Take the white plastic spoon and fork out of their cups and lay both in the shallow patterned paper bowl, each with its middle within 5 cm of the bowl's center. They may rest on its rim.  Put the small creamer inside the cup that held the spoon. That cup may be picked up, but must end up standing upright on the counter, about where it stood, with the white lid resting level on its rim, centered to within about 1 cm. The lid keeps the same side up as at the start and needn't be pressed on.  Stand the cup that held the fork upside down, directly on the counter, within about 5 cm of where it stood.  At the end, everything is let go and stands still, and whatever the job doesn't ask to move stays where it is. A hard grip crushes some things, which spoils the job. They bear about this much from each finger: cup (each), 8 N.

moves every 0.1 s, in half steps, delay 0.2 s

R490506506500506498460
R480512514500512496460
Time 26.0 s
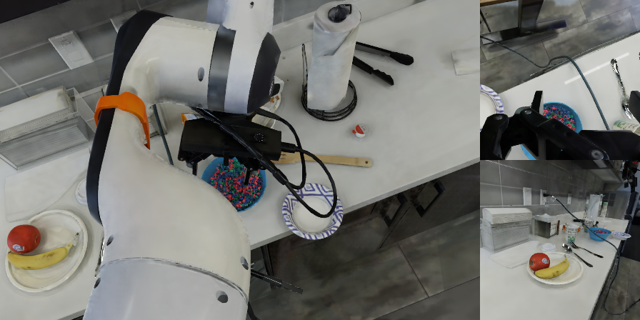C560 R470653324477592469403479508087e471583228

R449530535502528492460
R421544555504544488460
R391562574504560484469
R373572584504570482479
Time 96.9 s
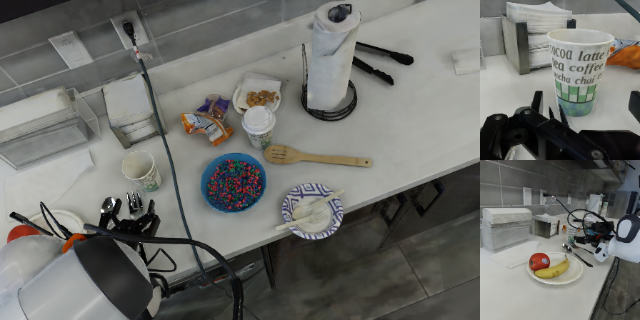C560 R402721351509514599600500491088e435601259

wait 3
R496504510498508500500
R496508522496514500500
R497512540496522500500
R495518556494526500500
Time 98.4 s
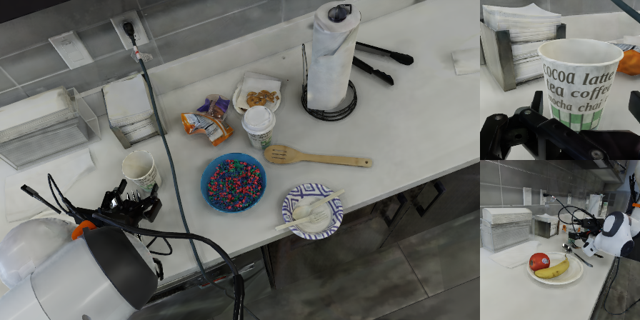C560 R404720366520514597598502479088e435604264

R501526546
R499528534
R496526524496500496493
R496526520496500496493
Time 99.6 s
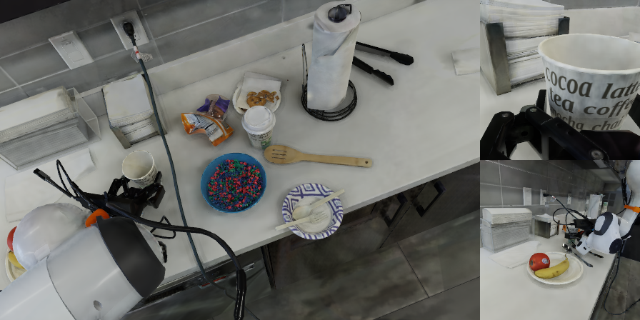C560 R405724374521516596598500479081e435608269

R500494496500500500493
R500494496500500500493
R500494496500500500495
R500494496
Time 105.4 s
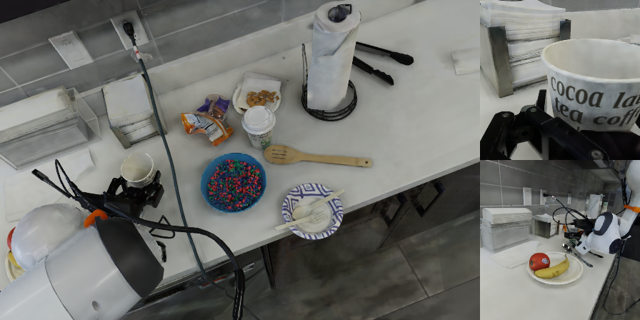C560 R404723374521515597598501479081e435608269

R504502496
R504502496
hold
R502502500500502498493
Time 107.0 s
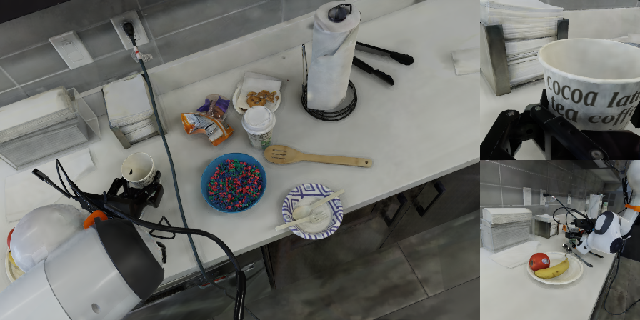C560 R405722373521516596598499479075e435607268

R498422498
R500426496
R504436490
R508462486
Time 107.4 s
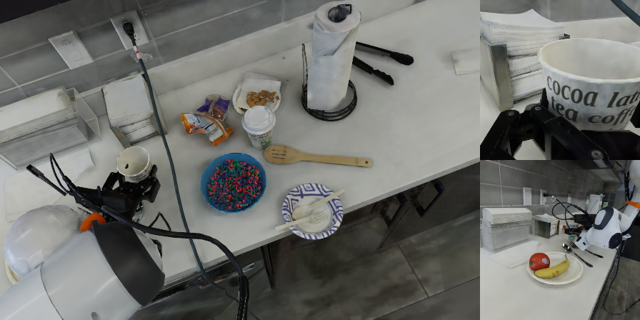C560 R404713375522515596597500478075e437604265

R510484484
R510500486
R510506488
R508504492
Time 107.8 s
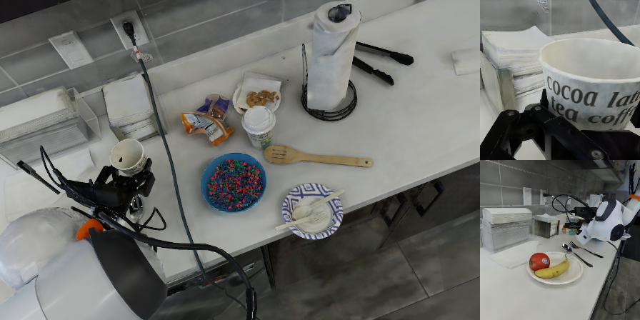C560 R404708374522515596598500478075e439601262

R506500496
hold
hold
hold
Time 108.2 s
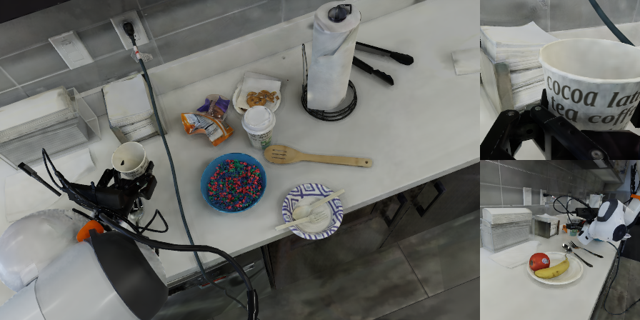C560 R405709373522516596598499478075e440600261

hold
R496502502
R496502502
hold
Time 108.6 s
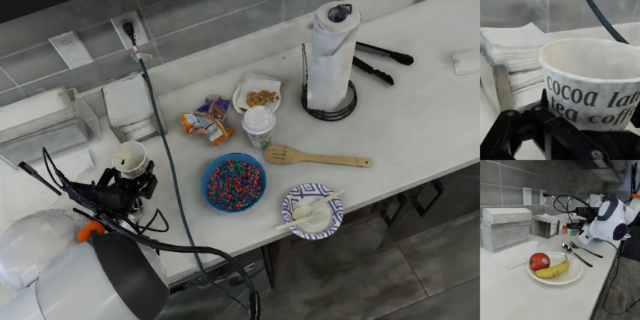C560 R405708373521516596598500479075e440600261

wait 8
R498502504502500512500
R498504504502504522500
R496504508505510550500
R492504512507514572500
R490504516507518594500
R488502520510522604500
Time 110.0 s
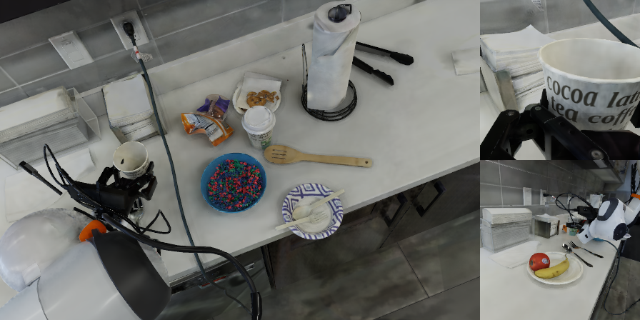C560 R405709374521518596595518476075e441600261

R490502520510524610500
R490502520510526612500
R490504520510526614500
R490504520510526614500
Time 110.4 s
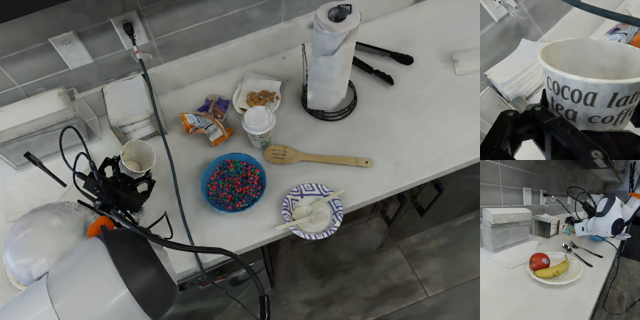C560 R403709377519524595564570470075e443600262

R490504520510526612500
R490504522510524610500
R490504522510524610500
R490506522510524608500
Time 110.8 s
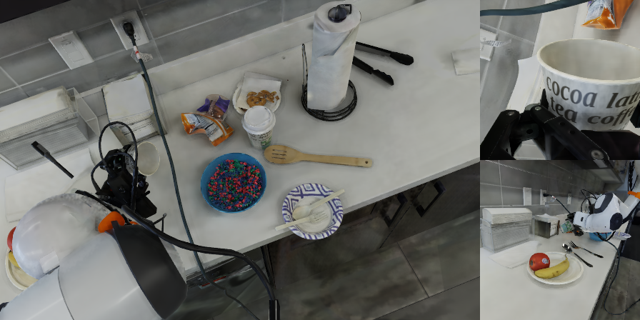C560 R402710379516529594512594469075e445599264

R490508524510524608500
R490512524508526606500
R492518526508526606500
R494522528508528606500
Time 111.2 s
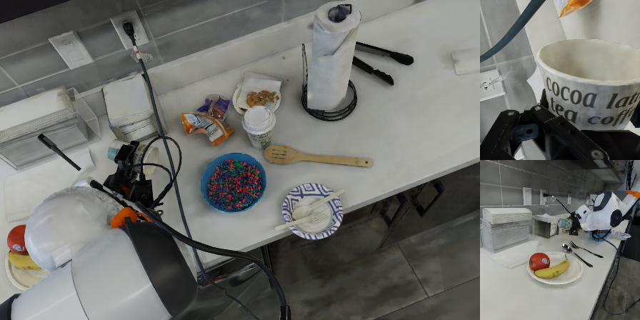C560 R402709381512531594463590475075e448600265

R496528530508528602500
R498532530507528598500
R498534528507526594500
R500536526507526590500
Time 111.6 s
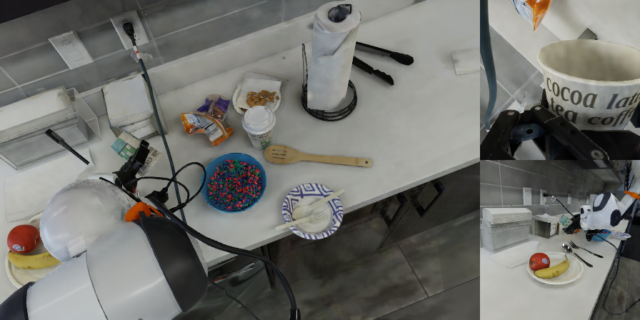C560 R403711384508532594420559487075e450601268

R500536524507524582500
R502534524507524574500
R500534520507520556500
R498534518507516542500
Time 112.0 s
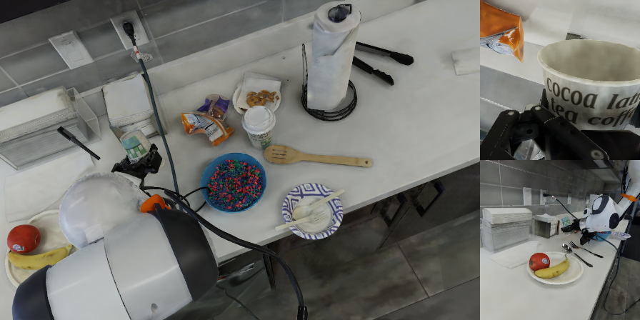C560 R405716387506532594401516501075e452604272

R494532514504510528500
R492532512504508518500
R492522512504504510500
R494514512504502504500e506520520
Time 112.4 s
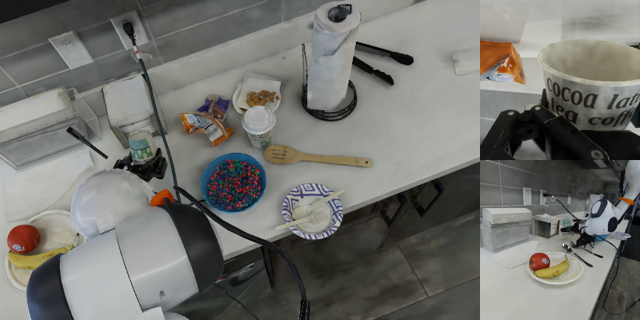C560 R406720387506532594400502506075e453606274

R494508510e506516516
R496506510
R498504510502502500513
R496504508502502500513
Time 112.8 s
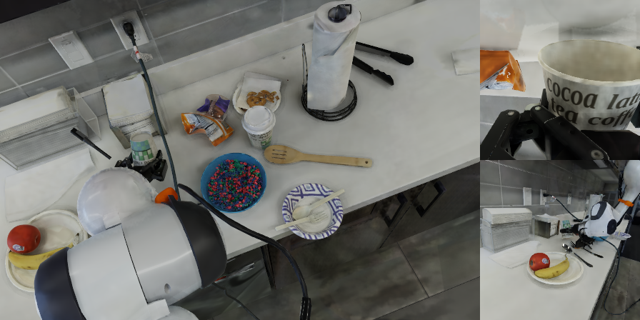C560 R405721387506532595400500506075e453608276

R494504508502502500511
R496506504
R498504502
hold
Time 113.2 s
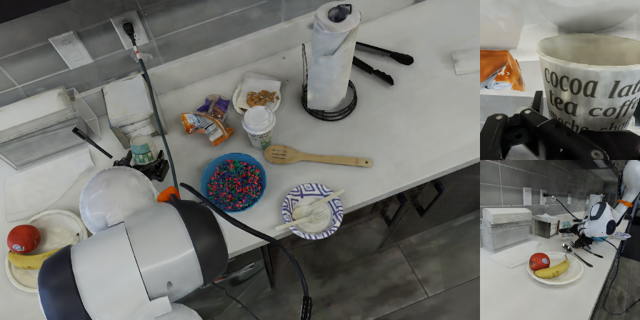C560 R405721388506531595400499507088e454608277

hold
hold
hold
hold
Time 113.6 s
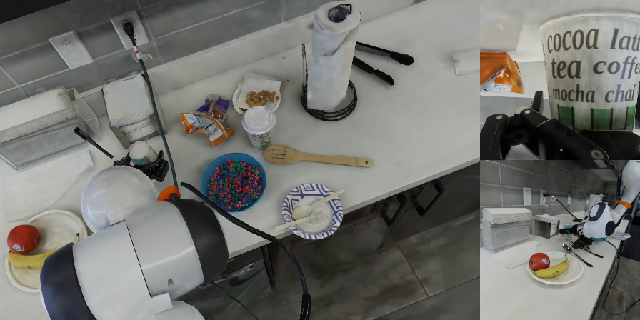C560 R405722389507531595400499507088e454609277

hold
R500496482
R499492466
R499488442
R501482420
R505476404
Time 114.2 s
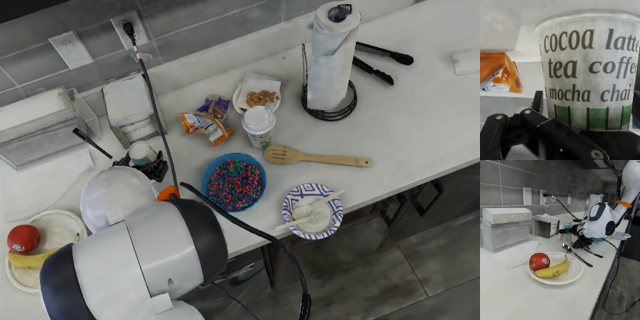C560 R403723386506531595400499506088e453608276

R508468396e505444442
R510456394e509438430
R514450396498502502500
R521428408494502502500
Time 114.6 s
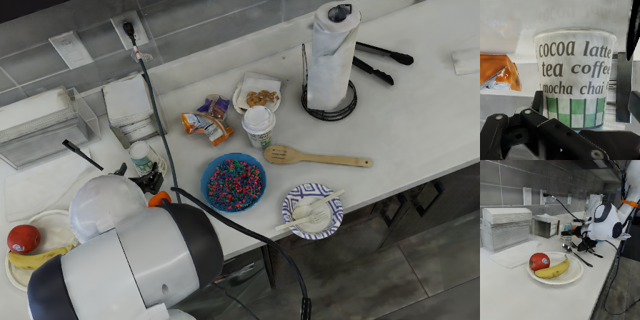C560 R401721376506531595400500506088e453604272

R525408420490504502500
R523410436490502502500
R523420448490502500500
R525448460494500498500
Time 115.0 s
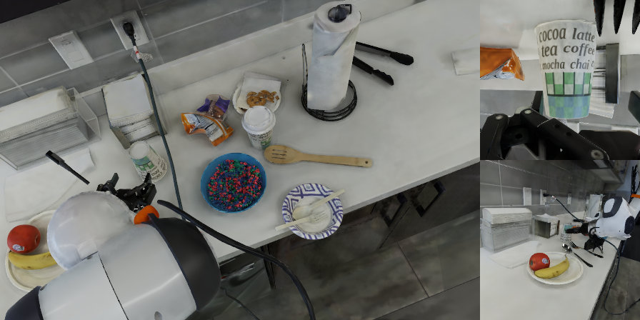C560 R400712366506535594400499507088e454597263

R526474470
R524494476
R522502480
R518502482
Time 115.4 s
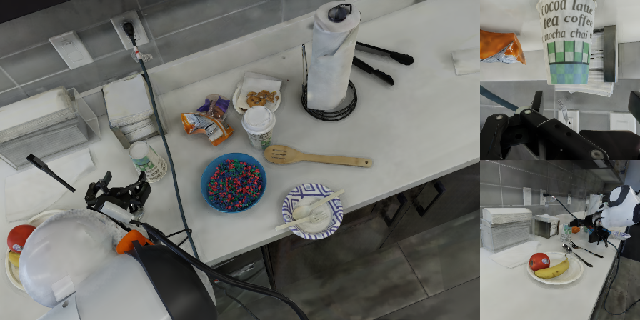C560 R401706363506535593400499506088e454592255

R516500484
R514496486
R510494490
R504494494
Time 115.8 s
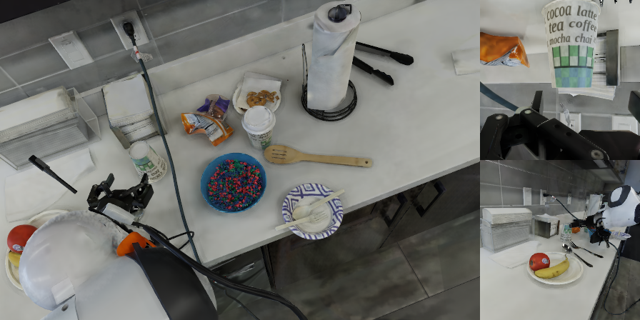C560 R402707362506537593400500507088e455591254

R500496496
hold
hold
R500504502
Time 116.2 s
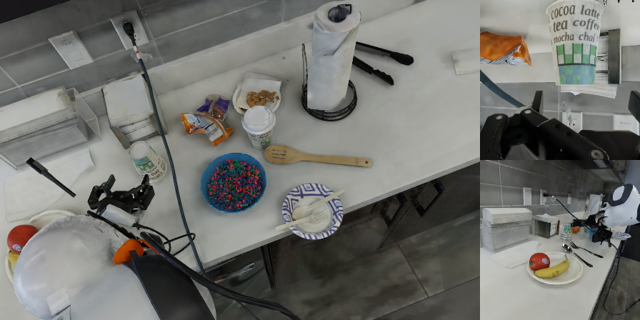C560 R403705361506537593400500507088e455591252

R500504504
R500504502
R498504502
R498504502
R498504502
R498504502
R498504502
R498504502
R498504502
R498504502
R498502502
hold
R498500504
R498500504
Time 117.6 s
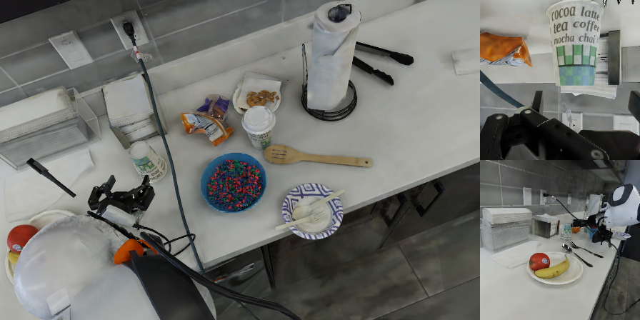C560 R403706361506538592400500507088e455591252

R498498504
R498498504
R498498504
R498498504
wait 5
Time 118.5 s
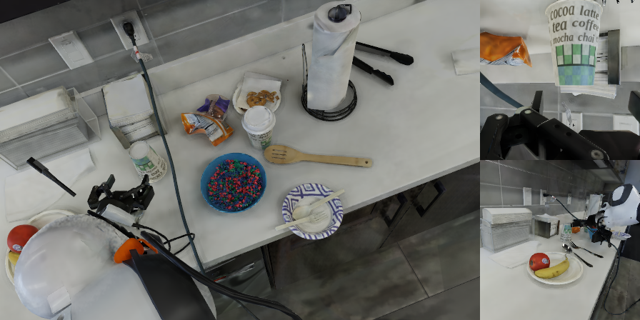C560 R403706361506537593400500507088e455591252

hold
hold
hold
hold
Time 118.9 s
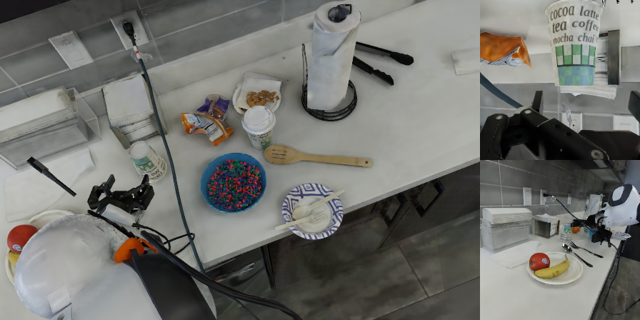C560 R403706361506538592400500507088e455591252

done
